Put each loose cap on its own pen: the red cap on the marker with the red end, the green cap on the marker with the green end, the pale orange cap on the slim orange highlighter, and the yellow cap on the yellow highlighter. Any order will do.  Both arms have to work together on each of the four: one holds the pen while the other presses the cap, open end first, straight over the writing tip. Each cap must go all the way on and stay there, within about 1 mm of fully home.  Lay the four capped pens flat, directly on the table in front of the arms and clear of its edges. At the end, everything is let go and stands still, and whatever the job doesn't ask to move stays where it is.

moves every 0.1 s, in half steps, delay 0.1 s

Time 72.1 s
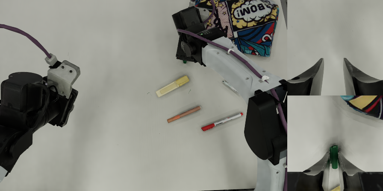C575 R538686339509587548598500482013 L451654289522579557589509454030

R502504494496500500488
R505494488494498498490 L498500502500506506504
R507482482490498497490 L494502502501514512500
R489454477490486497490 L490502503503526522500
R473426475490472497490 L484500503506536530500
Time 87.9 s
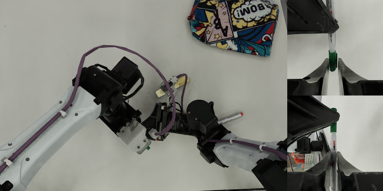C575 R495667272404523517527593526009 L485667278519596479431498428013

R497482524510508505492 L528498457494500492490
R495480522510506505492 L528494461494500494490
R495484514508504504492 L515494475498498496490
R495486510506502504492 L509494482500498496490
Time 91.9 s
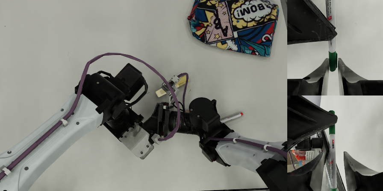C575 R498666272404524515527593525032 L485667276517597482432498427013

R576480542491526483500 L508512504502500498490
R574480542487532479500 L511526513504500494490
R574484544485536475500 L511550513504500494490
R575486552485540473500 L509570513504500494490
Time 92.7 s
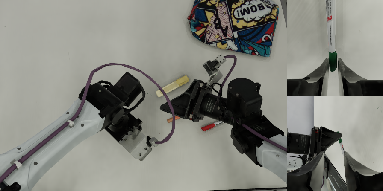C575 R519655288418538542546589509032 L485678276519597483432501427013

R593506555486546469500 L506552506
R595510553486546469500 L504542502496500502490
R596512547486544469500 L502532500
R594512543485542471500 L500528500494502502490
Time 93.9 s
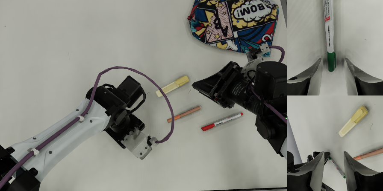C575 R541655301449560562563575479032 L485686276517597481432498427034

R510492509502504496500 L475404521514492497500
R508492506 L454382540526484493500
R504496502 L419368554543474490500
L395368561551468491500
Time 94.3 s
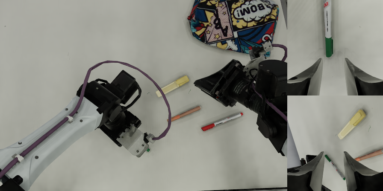C575 R542654302451560563563574479032 L481677278519597486436502424034

L375396548550464495500
L370422541548462499500
L398452527538470500500
L427466520530478502500
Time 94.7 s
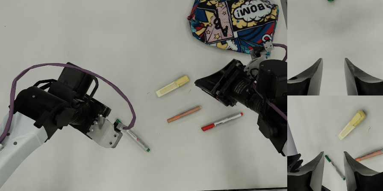C575 R543654302451560564564574479032 L462662284523597511452521415034

L465476516522488501500
L487482513516496501500
L497484512512498499500
L501482510510500499500
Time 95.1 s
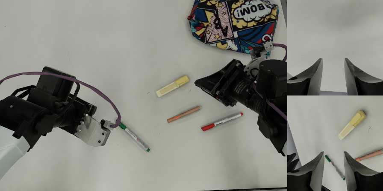C575 R543654302451560564564574479032 L455661285520596519458526413034

L502482508510500499500
L500482508510500499500
L500484508510500499500
L500488506506500498500
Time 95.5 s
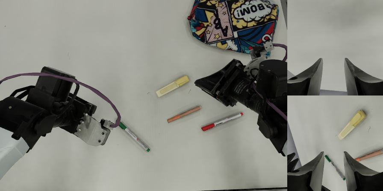C575 R543654302451560564564574479032 L455660286521595522458529414034

L500496502
hold
hold
hold
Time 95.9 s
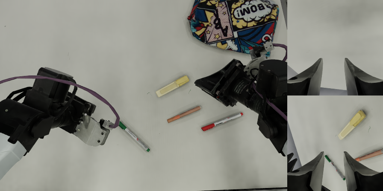C575 R543654302451560564564574479032 L455658287521595524458531415034

hold
hold
hold
hold
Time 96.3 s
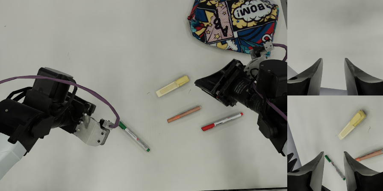C575 R543654302451560564564574479032 L455658287521595524458531415034

hold
hold
hold
hold
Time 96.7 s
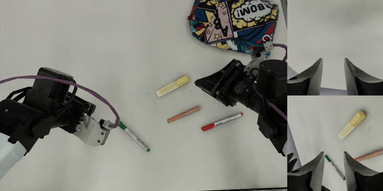C575 R543654302451560564564574479032 L455658287521595524458531415034

hold
hold
hold
hold
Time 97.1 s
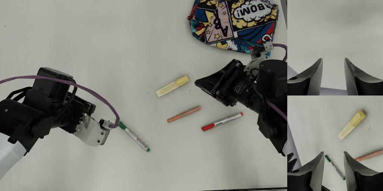C575 R543654302451560564564574479032 L455658287521595524458531415034

done
